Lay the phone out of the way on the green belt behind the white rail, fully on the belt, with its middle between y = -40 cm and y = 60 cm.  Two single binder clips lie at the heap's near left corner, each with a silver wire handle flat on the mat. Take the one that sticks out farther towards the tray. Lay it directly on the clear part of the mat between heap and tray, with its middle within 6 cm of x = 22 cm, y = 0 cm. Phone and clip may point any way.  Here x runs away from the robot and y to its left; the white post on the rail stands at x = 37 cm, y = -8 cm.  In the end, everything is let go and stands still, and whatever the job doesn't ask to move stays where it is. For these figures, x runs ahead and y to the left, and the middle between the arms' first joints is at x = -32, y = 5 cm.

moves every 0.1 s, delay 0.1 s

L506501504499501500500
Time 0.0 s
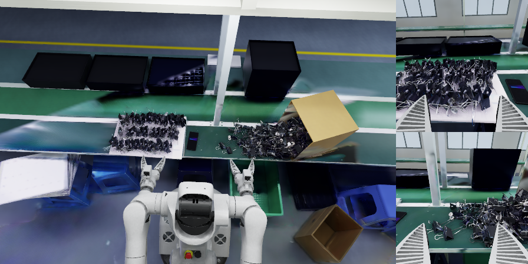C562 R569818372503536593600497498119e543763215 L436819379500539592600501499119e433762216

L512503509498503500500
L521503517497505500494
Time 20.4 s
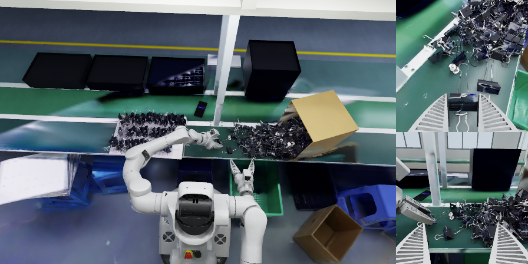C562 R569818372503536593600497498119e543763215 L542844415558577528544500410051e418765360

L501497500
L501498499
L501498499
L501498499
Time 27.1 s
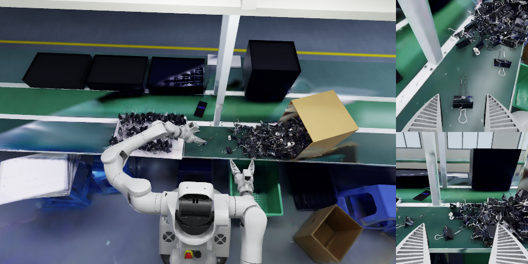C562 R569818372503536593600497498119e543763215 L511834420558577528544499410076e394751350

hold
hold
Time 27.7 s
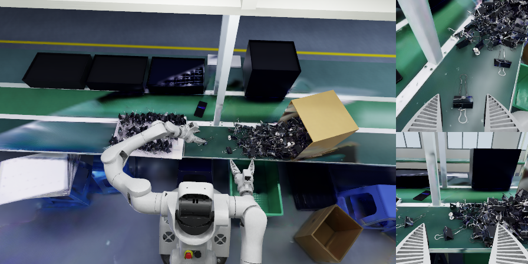C562 R569818372503536593600497498119e543763215 L511834420558577528544499410076e394751350

done
